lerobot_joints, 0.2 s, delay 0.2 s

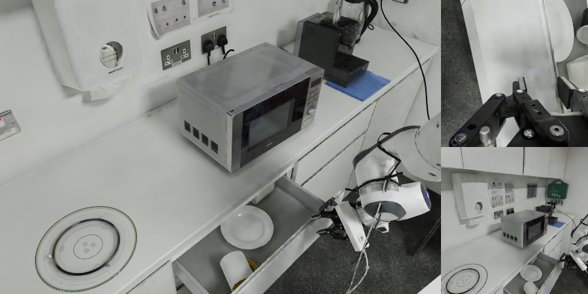R joints -12 11 -4 -149 106 146 -32, 464 -60 -74, 55 38 -74, 80 -2 60, 42. Camera 42 561 862, 64 -39 -66, -52 -85 0
{"j1.pos": -11.7, "j2.pos": 10.8, "j3.pos": -4.0, "j4.pos": -149.3, "j5.pos": 105.7, "j6.pos": 145.7, "j7.pos": -31.9, "grip.pos": 48}

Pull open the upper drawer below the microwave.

{"j1.pos": -13.3, "j2.pos": 5.0, "j3.pos": -6.2, "j4.pos": -157.5, "j5.pos": 98.0, "j6.pos": 147.1, "j7.pos": -28.4, "grip.pos": 48}
